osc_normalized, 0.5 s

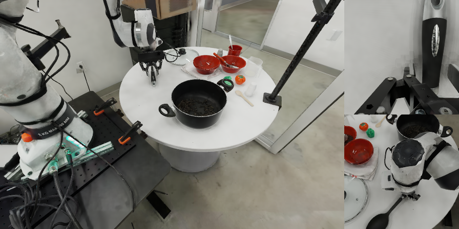R 529 190 23, 1 0 -100, -80 61 0, 50. Camera 62 -463 550, 45 48 -76, 70 -71 -4

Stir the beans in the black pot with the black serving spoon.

[0.005, 0.004, 0.580, 0.002, 0.003, -0.003, -1.00]
